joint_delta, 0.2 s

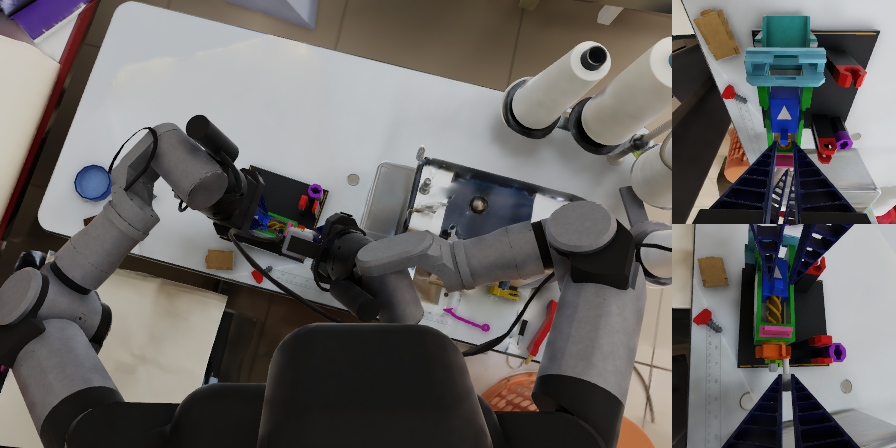R joints -72 -39 95 -117 -21 55 -47, 321 37 105, 38 46 -80, 92 -30 27, 11. L joints -42 44 -35 -97 69 89 -26, 345 134 128, -7 -23 -97, 95 -32 1, 19. Camera 145 -1 1159, 18 0 -98, 0 -100 0

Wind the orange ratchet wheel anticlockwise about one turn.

R501499500499502500502489 L495503504496506507497501
